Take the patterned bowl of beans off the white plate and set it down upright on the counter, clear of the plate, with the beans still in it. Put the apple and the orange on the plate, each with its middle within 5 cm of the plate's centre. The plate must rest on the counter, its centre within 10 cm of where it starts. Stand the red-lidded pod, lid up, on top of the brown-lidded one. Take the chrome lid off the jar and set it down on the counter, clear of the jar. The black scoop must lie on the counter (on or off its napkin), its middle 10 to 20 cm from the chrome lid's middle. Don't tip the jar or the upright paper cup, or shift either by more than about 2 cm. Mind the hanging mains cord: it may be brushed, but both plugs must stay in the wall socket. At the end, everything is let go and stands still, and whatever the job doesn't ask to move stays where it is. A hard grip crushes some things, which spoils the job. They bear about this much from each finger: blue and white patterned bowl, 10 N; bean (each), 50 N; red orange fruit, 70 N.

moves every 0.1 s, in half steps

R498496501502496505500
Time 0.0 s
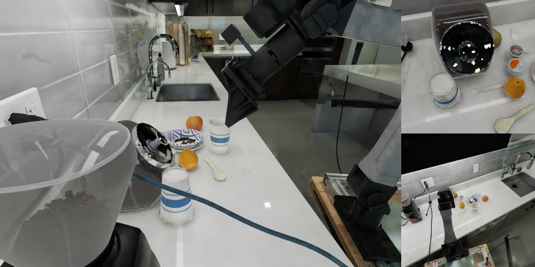C524 R516544371429569513516499599074

R496492502503494512500
R483498505507484521500
R474514510510476526500
R454532514515464535500
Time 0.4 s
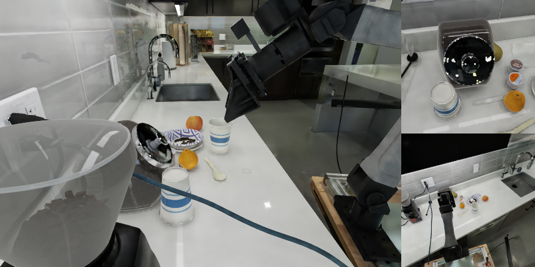C524 R514543372420560510511498599074

R435538516521454541500
R419538514523446551500
R410532514525440557500
R408520510526438563500
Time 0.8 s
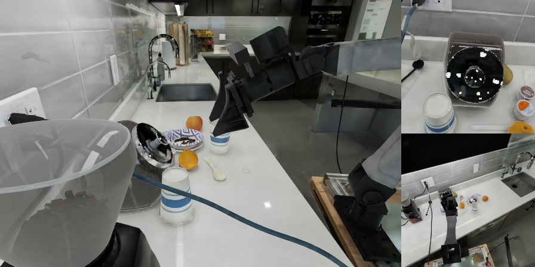C524 R505552376409542495491491599074

R409512508527436567500
R412512504528436568500
R418516504528436568500
R425508503529436570500
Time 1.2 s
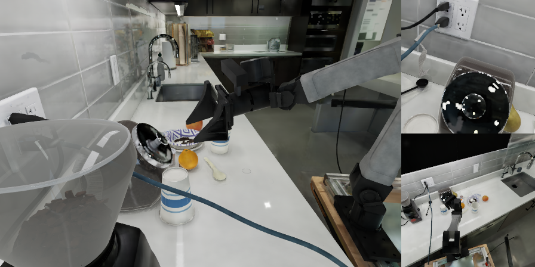C524 R492556380405516473469476592074

R429500503533436573500
R441496496530442568500
R450492487528448562500
R456474474522462549500
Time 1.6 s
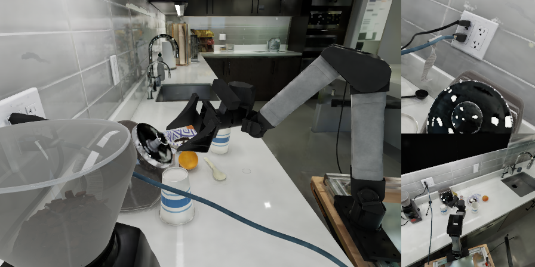C524 R481562382414494450456458580074

R458466469519474538500
R461476462512484521500
R459498457504490509500
R470522467499494498500
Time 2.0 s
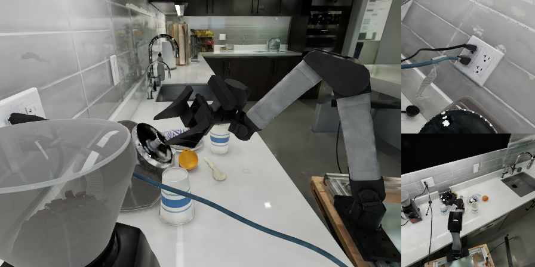C524 R475554377420486441457445572074

R481536487497498493500
R488536503497502493500
R490532507497504493500
R490532507497504493500
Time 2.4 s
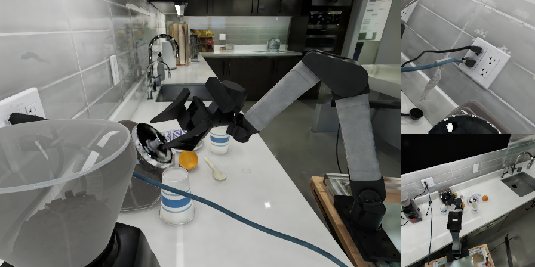C524 R474555375421486440456445571074

R491532509497504493500
R492530508495502494500
R495520504496502495500
R498508501
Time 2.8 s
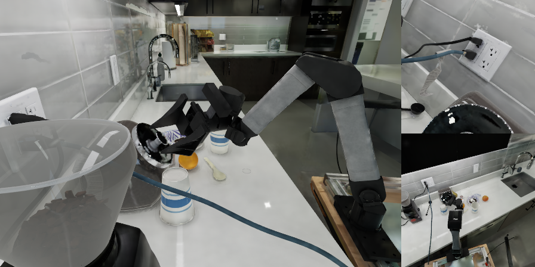C524 R473559376420487441455448572074

hold
R502496499
R502496499
R504496498
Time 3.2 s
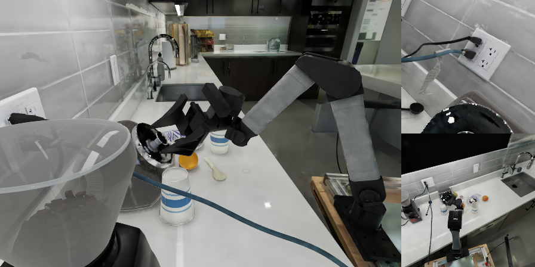C524 R473559376420487442455448573074

R504498498
R502496499
R504496498
R502496499
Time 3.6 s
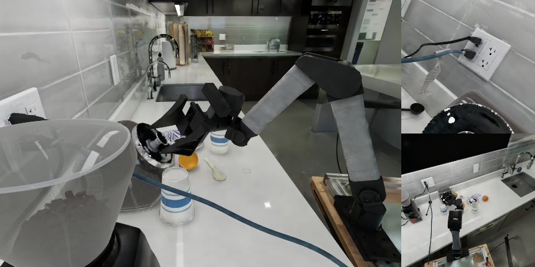C524 R473559376420487442455449573074

R501496497
R501498497
hold
hold
R502500499502500499460
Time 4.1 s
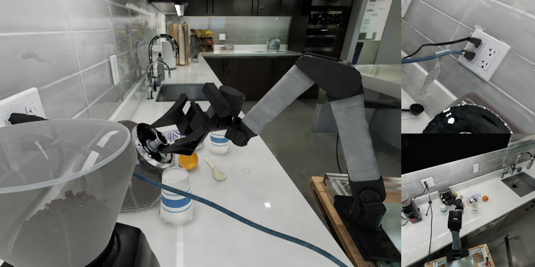C524 R473559376420487442455448573067

R502500499502500499460
R502500499502500499460
R502500499499500498461
R502500499500500500463
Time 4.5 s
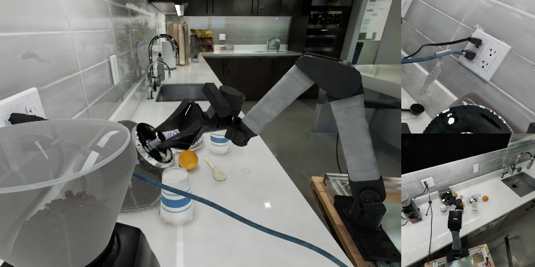C524 R473559376420487441455448573037

R502500499500500500463
R500500500500500500463
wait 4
R513476499500496504490
R525452498498490510490
R537434494498486514490
R549416491500482520490
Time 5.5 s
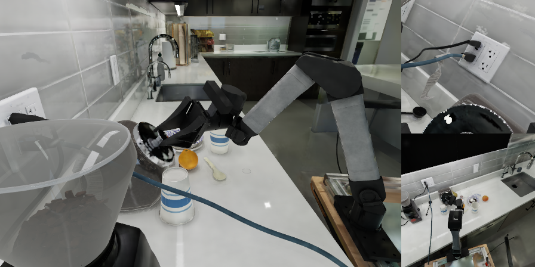C524 R474558376421486441453451574037

R574414480505482517490
R591424468509482511490
R623454452511482495490
R641478444514482483490
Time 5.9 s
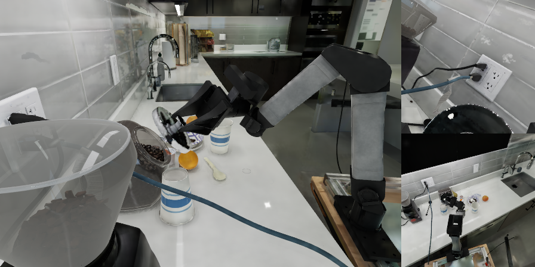C524 R489547372426485435450448569037

R642520430515480465490
R627554422516478451490
R594600412514476437490
R575646408512476423490
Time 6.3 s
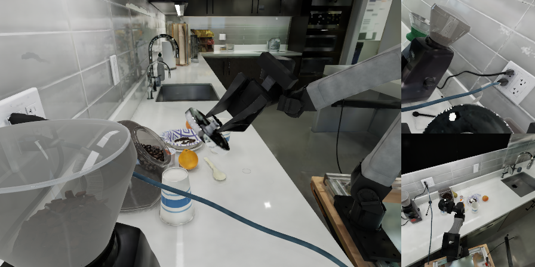C524 R507547363429500429439449561037

R554686386510474406490
R547696370514470398490
R521680355520470401490
R494666363523472409490
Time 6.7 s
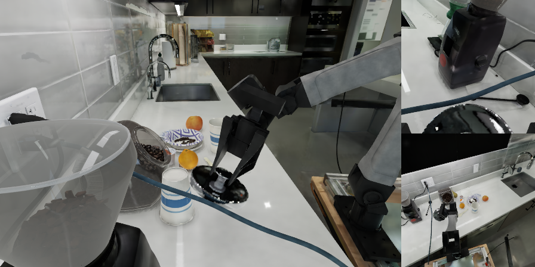C524 R510570341449531419414480546037

R461626397521484429490
R430580426520494452490
R416542454514502476490
R419526466508506488490
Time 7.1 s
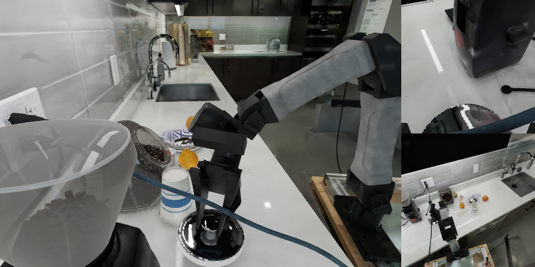C524 R503585327467550420407499538037

R428524471503506492490
R425526470500504496490
R437530476
R451530484
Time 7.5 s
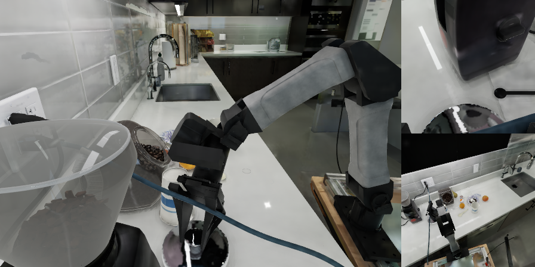C524 R496590324469552421408503539037

R467532490499504503490
R474536492
R480532494
R488530492
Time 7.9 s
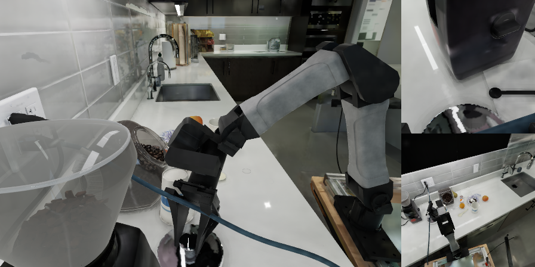C524 R494592324467552421408501540037

R490524491
R490520491
R490520493
R492520492
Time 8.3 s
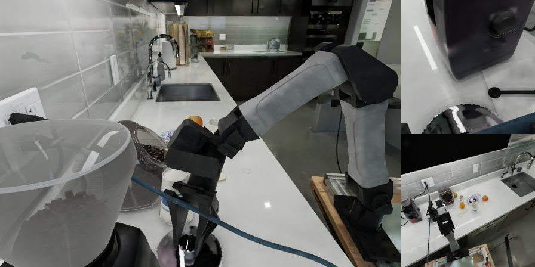C524 R493593323466552421408501540037

R493518494
R496510495
R498504496
R502504499
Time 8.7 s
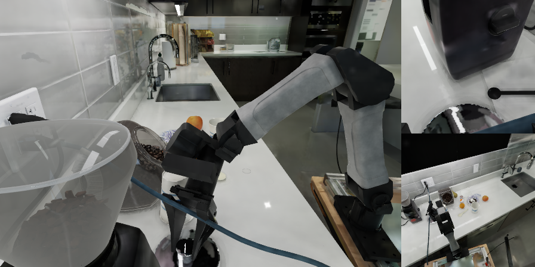C524 R492594323466551421408501540037

R502504499
R504504500
R504502500
R504502500
R504502500
R504502500
R504502500
R504502500
R504502500
R503502501
R504502498
R504502500
R503502501
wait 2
R502502499500498496528
R502502499500498496528
R502502499501500497527
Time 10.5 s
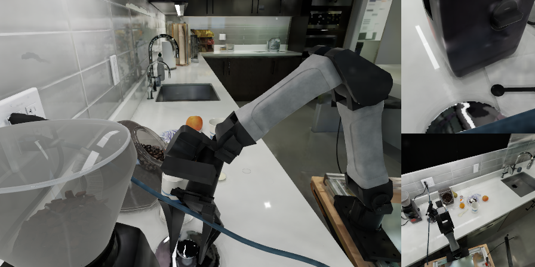C524 R494596322468552421408505540061

R494492501500500504507
R489494505502502505500
R490494502502502505500
R490494502
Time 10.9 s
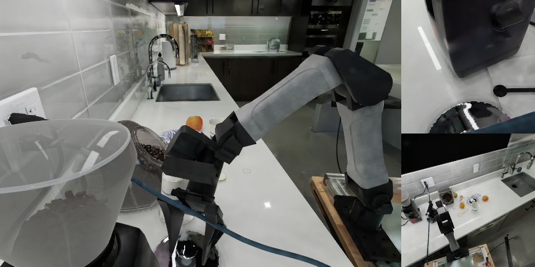C524 R494596322469552420408505539063

R491494504
R490494502
R491494504
R490494502
R492494501
R494494501
